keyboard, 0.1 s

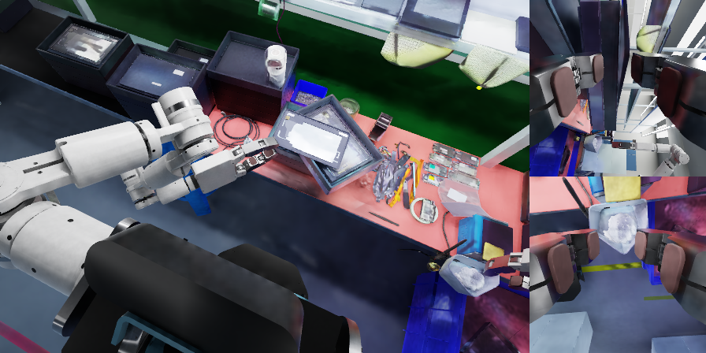R 692 853 44, 0 100 0, 85 0 -53, 58. L 33 825 459, 89 5 46, 4 -100 2, 50. Camera 1025, 0 92 39, 100 0 0

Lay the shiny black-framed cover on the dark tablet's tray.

L> d6 f1 w1 x12
